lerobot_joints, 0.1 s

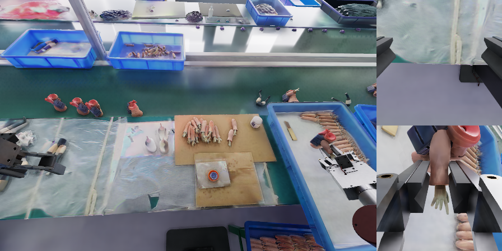R joints -12 89 -38 -111 46 115 117, 393 -421 74, 75 -40 -54, 7 -75 66, 18. L joints 35 48 -66 -113 -79 130 -70, 328 462 151, 3 -2 -100, 3 -100 3, 82. Camera 205 115 563, 53 -6 -85, -5 -100 4
{"right_j1.pos": -12.2, "right_j2.pos": 88.9, "right_j3.pos": -37.9, "right_j4.pos": -111.2, "right_j5.pos": 46.3, "right_j6.pos": 114.5, "right_j7.pos": 117.2, "right_grip.pos": 22, "left_j1.pos": 34.5, "left_j2.pos": 47.7, "left_j3.pos": -66.0, "left_j4.pos": -113.5, "left_j5.pos": -78.9, "left_j6.pos": 129.6, "left_j7.pos": -69.6, "left_grip.pos": 99}

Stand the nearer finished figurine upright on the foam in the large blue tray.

{"right_j1.pos": -14.5, "right_j2.pos": 89.4, "right_j3.pos": -38.2, "right_j4.pos": -110.3, "right_j5.pos": 44.5, "right_j6.pos": 116.5, "right_j7.pos": 120.8, "right_grip.pos": 0, "left_j1.pos": 34.5, "left_j2.pos": 47.7, "left_j3.pos": -66.0, "left_j4.pos": -113.5, "left_j5.pos": -78.9, "left_j6.pos": 129.6, "left_j7.pos": -69.6, "left_grip.pos": 99}
